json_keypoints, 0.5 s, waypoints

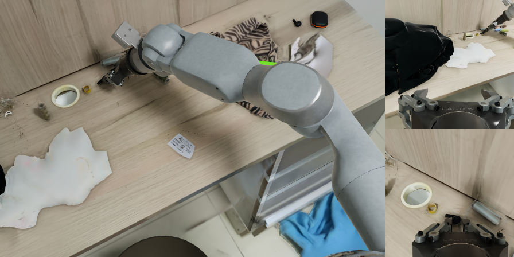R 818 -41 16, 54 35 -76, 55 -84 -1, 17. L 296 440 204, 74 -33 -59, -40 -92 2, 101. Camera 85 102 977, 44 -24 -87, -48 -88 0
{"right": {"points": [753.5, -83.5, 107.8, 808.1, -25.4, 16.2, 828.2, -56.3, 16.0]}, "left": {"points": [207.4, 480.2, 274.3, 272.0, 384.9, 205.1, 320.1, 495.8, 202.8]}}

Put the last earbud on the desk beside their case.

{"right": {"points": [751.4, -92.4, 140.4, 810.1, -39.7, 49.3, 822.6, -58.7, 49.2]}}
